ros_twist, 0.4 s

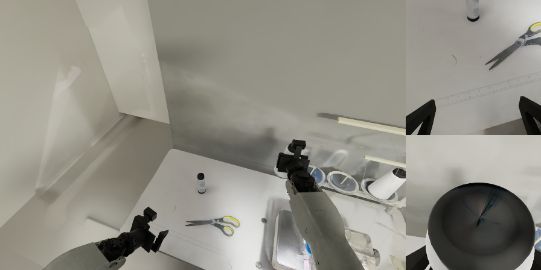R 684 -285 316, 90 -20 -40, -21 -98 1, 59. L 456 256 172, 61 -42 -67, -57 -82 -1, 88. Base. Camera 155 60 975, 71 2 -71, 0 -100 -2

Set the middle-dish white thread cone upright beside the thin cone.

right_twist: {linear: {x: -0.002, y: 0.264, z: -0.053}, angular: {x: 0.00, y: 0.00, z: 0.32}}
right_gripper: {position: 0.018}
left_twist: {linear: {x: 0.000, y: 0.000, z: 0.000}, angular: {x: 0.00, y: 0.00, z: 0.00}}
left_gripper: {position: 0.089}
cmd_vel: {linear: {x: 0.000, y: 0.000}, angular: {z: 0.000}}
